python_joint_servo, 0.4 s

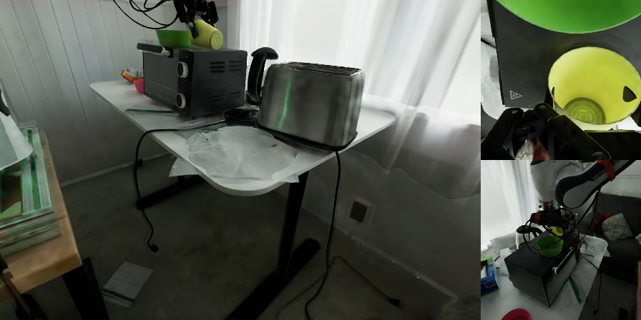R joints 19 4 -4 -120 -28 120 111, 552 56 242, 7 -39 -92, 98 18 0, 71. Camera 114 -646 258, 57 66 -48, 77 -64 3
arm.servo_j([0.326, 0.064, -0.068, -2.096, -0.491, 2.092, 1.936])
arm.gripper.move(0.071)

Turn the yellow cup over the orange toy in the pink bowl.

arm.servo_j([0.346, 0.091, -0.060, -2.071, -0.553, 2.048, 2.005])
arm.gripper.move(0.031)
